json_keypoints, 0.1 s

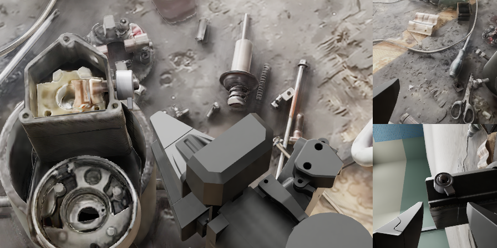R 448 -14 252, 67 73 -13, -17 -1 -98, 38. L 350 281 270, 75 -3 -66, -3 -100 1, 85. Camera 194 -62 1005, 34 4 -94, 12 -99 0
{"right": {"points": [366.9, -101.4, 267.3, 452.7, -13.6, 280.5, 442.5, -14.3, 223.3]}, "left": {"points": [259.9, 284.1, 349.2, 348.3, 228.1, 270.4, 351.6, 333.0, 269.5]}}

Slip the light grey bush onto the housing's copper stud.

{"done": true}
